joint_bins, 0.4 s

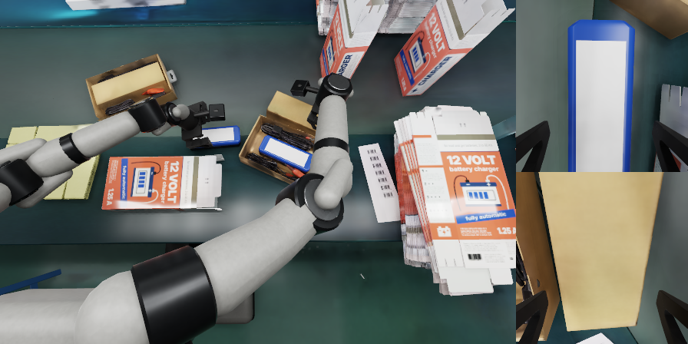R joints -45 47 -35 -54 -19 14 -73, 504 -477 92, 1 -1 -100, 90 -44 1, 88. L joints -43 6 -60 -84 0 56 -47, 458 -120 73, 3 -37 -93, -99 -10 1, 85. Camera 130 -278 788, 26 0 -96, -1 -100 -1

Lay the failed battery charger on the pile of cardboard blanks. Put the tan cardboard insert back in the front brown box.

132 121 135 137 120 123 130 255 131 125 125 140 124 115 126 240
